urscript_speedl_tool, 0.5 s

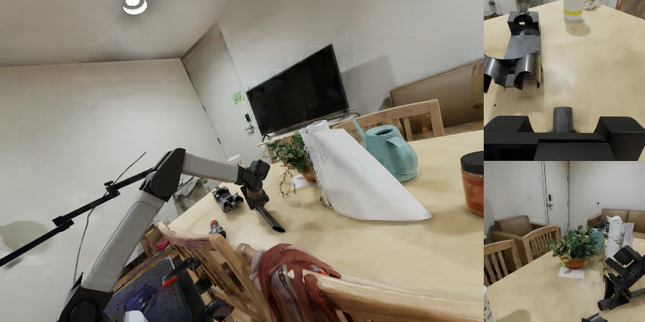R -83 381 705, -20 61 77, 97 2 24, 32. Camera 394, -10 22 97, 92 40 0

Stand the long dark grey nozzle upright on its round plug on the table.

speedl(in_tool([0.021, 0.015, -0.050, -0.08, -0.15, -0.03]), a=5)
rq_move(255)
